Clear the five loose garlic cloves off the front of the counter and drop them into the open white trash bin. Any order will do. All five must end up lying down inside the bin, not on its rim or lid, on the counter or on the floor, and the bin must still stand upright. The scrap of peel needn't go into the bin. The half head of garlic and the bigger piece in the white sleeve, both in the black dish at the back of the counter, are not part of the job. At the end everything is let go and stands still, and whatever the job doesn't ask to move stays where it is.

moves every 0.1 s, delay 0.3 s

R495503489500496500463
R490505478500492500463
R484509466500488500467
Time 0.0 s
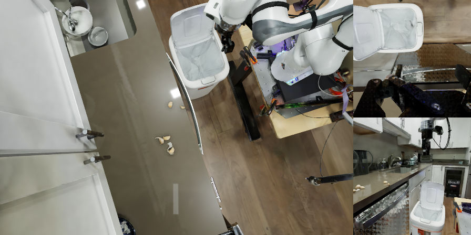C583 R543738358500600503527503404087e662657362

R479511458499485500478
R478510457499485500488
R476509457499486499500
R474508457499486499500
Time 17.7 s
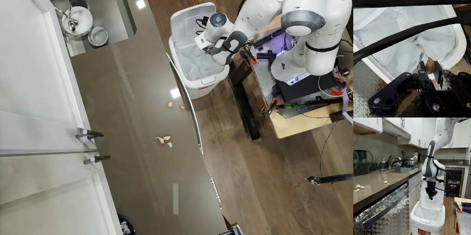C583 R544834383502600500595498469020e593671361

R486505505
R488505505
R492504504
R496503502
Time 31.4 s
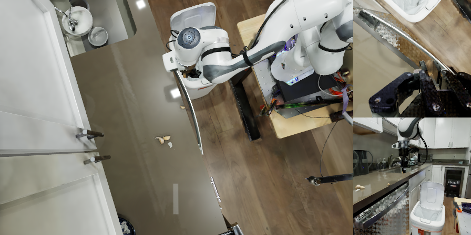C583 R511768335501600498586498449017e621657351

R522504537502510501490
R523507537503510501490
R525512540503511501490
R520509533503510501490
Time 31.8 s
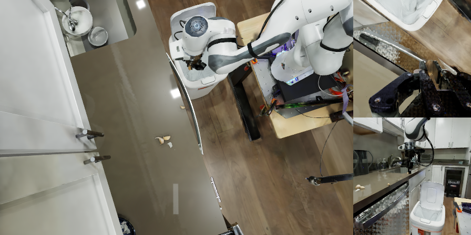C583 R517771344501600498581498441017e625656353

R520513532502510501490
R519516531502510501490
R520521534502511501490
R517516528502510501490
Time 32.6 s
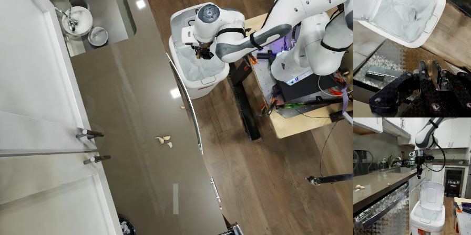C583 R527783361500600498571498430017e628655356

R509529522502510500490
R507532520502511500490
R507538520501512500490
R505531517501510499490
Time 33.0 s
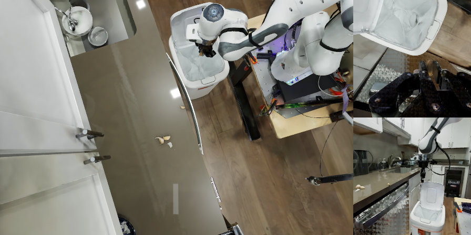C583 R532793367500600499565500424017e625656357

R505533518501510499490
R504535518501510499490
R505540520501511500490
R504532517501509499490
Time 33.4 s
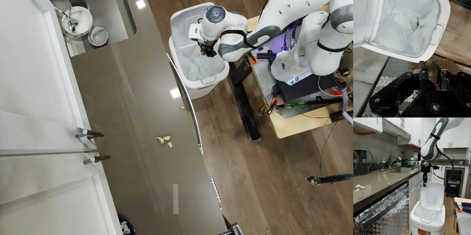C583 R535803372500600500558500419017e618658357

R505534518501507499490
R504536518500506500490
R504538519500506500490
R503533516500505500490
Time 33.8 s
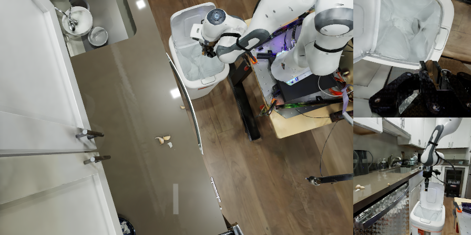C583 R537813375500600500550500413017e610661356

R502530514
R498526511
R496522510
R494519510
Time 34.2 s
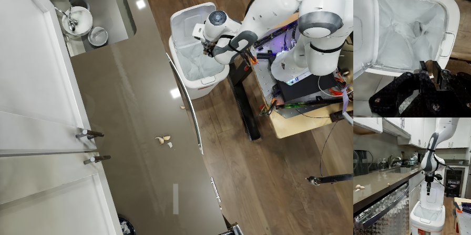C583 R540823380500600500544500410017e602665357

R493516509
R493513508
R492510506
R492509506
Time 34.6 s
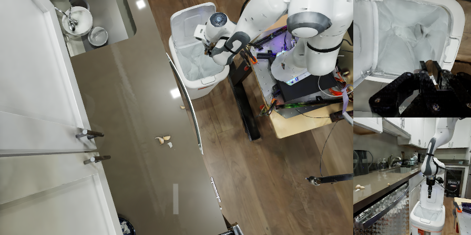C583 R542830382500600500543500410017e596669359

R492509505
R492509506
R492507505
R492504504500499500521
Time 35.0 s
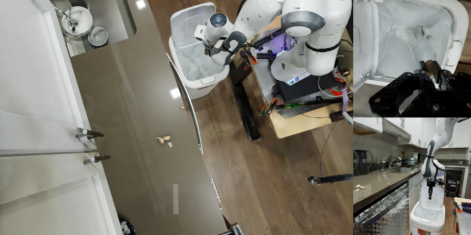C583 R543834384500600500543500410017e593671361

R491501503500499500521
R491500502500499500520
R491499502500499500511
R491499502
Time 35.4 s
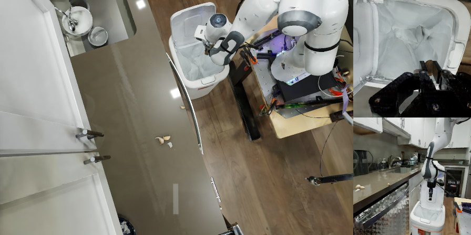C583 R543836385500600500543500410022e591672362

R493499502
R496500501
hold
hold
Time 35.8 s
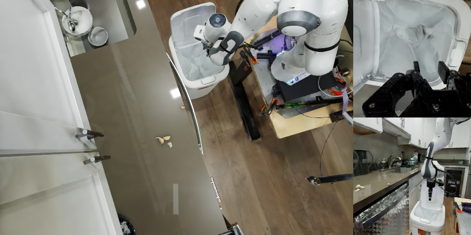C583 R541836385499600501543501410038e591673362

hold
hold
hold
hold
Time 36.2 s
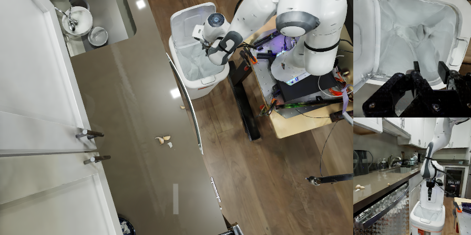C583 R541836385500600500544500410038e590673361

hold
hold
hold
R499489495500503500500
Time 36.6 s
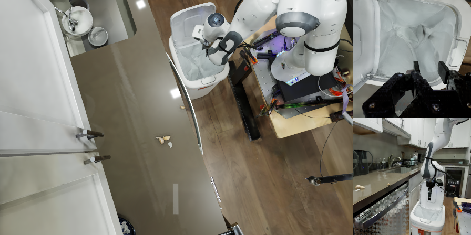C583 R541836385500600500544500410038e591673361

R497479490500506500500
R493462482500510501500
R490447474500514501500
R490435467499516501500
R493428463499517501500
R496425461499518502500
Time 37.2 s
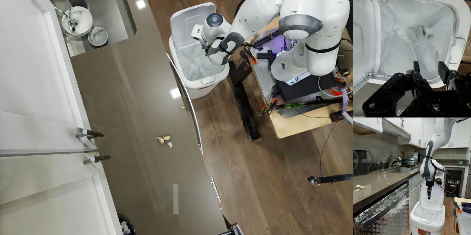C583 R538830383501600501539501408038e595669357

R498425461498518502500
R499426461498518502500
R498427462498518502500
R495430460499518501500
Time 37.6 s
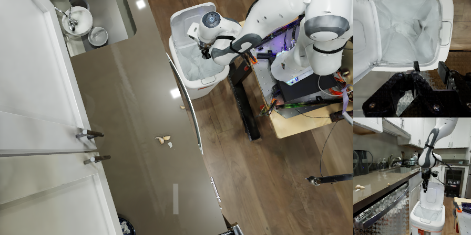C583 R533810373501600502526502404038e610661354

R491432458499518501500
R487438452499518501500
R483443447500517501500
R483455448501516501500
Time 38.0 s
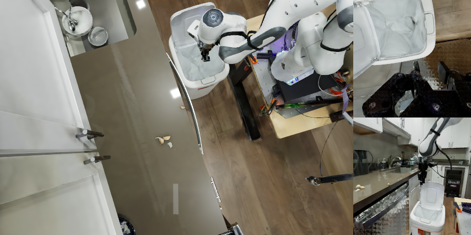C583 R531790363501600500511500401038e626656357

R483466451501514500500
R484474455501513500500
R483480455501513500500
R482485454500513500500
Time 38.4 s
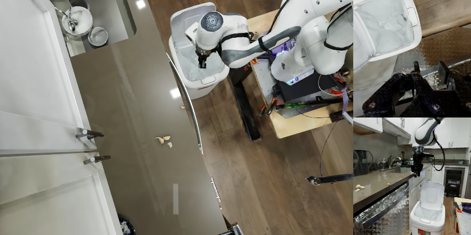C583 R526775348500600500497500400038e633655357

R480489451500513499500
R479494449500513499500
R478498447500513498500
R478501446499513498500
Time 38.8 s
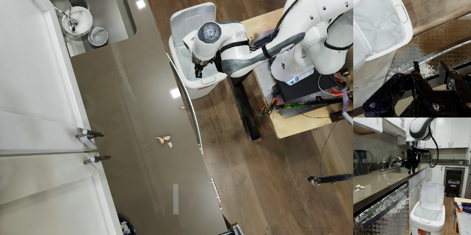C583 R523769338499600500488500401038e632655355

R478503445499513498500
R478504445499513499500
R479505448499512499500
R484505458499510499500
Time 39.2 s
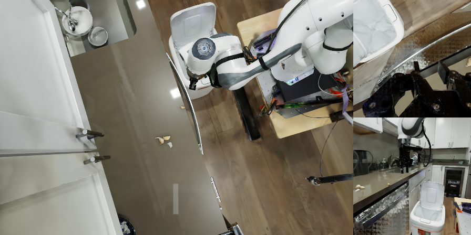C583 R517767323499600501477501403038e625656350

R486505463498509498500
R488504468498508498500
R489503470498507498500
R491503471498506499500
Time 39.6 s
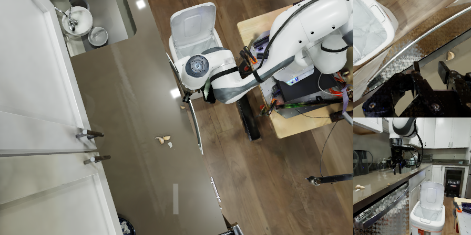C583 R512768312499600502470501405038e619658346

R493503473498505499500
R494503476498505499500
R495502478498505498500
R496502479498505498500
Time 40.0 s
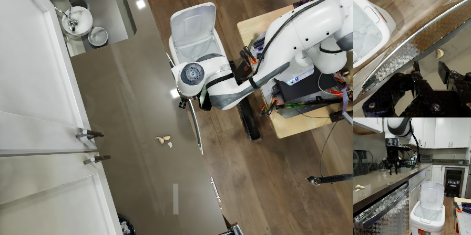C583 R509768306499600502467501406038e616659343

R496502479498505498500
R496503479499505499500
R498503482499504499500
R499503485499503499500
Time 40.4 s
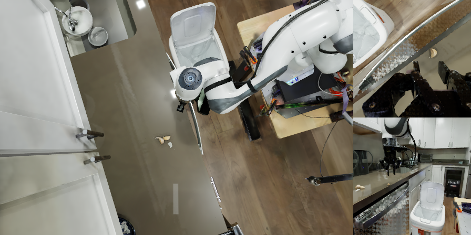C583 R508768304499600502465501406038e614660342

R500502488498503499500
R500502490498503499500
R501501490498503499500
R501502490498503499500
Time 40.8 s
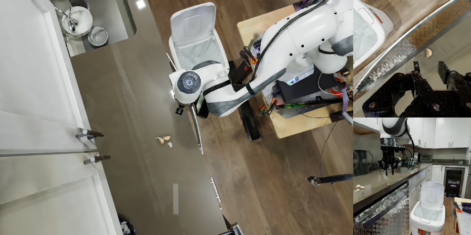C583 R507769301499600502464501407038e613661341

R500502491499503499500
R500502494
R499501497
hold
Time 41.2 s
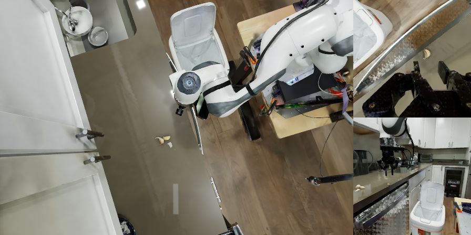C583 R507769300499600501463501407038e613661341

hold
R500499502
hold
hold
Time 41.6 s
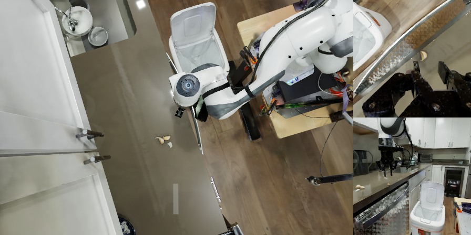C583 R507769298500600501461500408038e612661340

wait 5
R501512500500495500500
R501523499500492500500
R501530498500490500500
R499533498499489501500
R497529498499490501500
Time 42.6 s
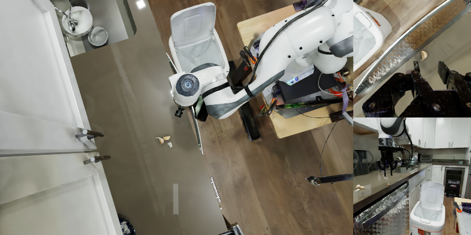C583 R507770298501600501463501407038e611662340

R497524499499493501500
R497519500499495502500
R497516499498496502500
R498514500498497502500
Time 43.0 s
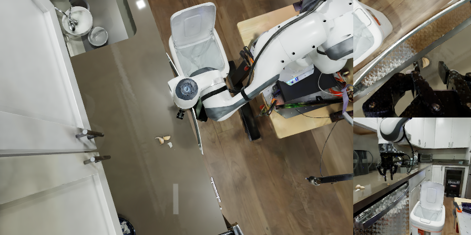C583 R508778298502600502470502405038e609663338

R498514500498497502500
R498512500498497502500
R498511500499497502500
R498510499499497502500
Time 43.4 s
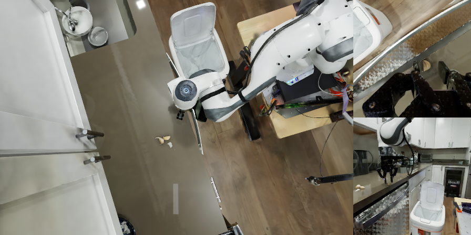C583 R508782298502600502471502404038e607664337

R498508499499497502500
R498507500499498502500
R498506500499498502500
R498505500499498502500
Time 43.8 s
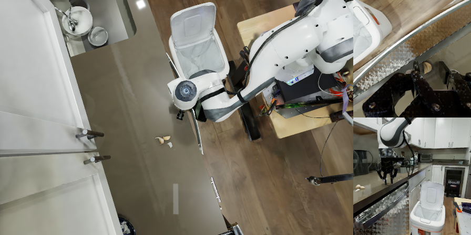C583 R508784298502600501471502404038e606664337

R498505500499498502500
R498505500498498502500
R499504500499498501462
R499503501499498501462
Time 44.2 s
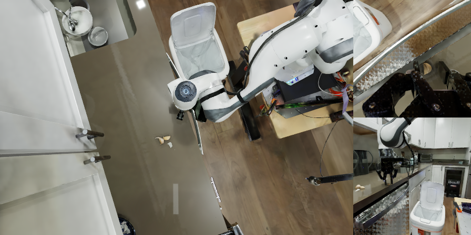C583 R507784298501600501471502404038e606665337

R499501500499499500466
R500500500499499500477
R500500501500500500487
R500500501500500500488
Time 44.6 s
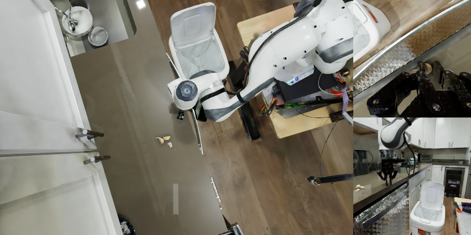C583 R507785298500600500473500404013e606665337

R500500501500500500488
R500500501500500500488
R501500500
R501500500
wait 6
R501488500
R501477500
R503459506
R506445512
R511447526
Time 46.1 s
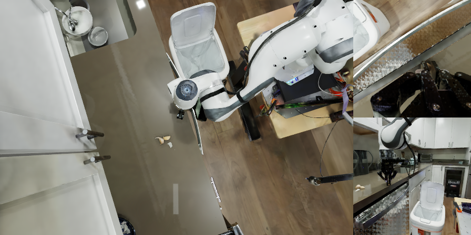C583 R507785298500600500473500404012e607664337

R515456537
R518468546
R517482537
R519489538
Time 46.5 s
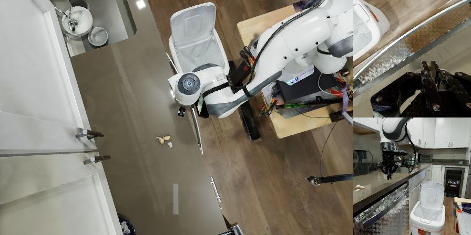C583 R508773300499600499473498404012e612661341

R521492540503499499490
R522493546503498499490
R517493537
R517493539
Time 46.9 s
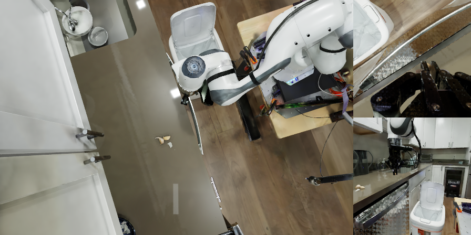C583 R512768312500600498472498404012e619658346

R518495540
R520497546
R515497537
R515501537
